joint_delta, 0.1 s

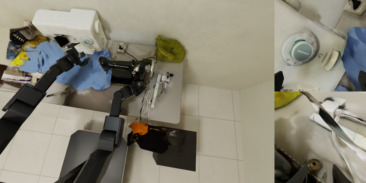R joints -40 5 6 -48 -22 -53 14, 622 -384 26, 58 -68 -46, -79 -60 -12, 32. L joints 62 -6 -46 41 -6 -16 -21, 752 50 169, 87 -28 -40, -49 -48 -72, 100. Camera 328 -378 891, 27 4 -96, 15 -99 0

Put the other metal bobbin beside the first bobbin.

R497493500499499498503501 L500500500500500500500501
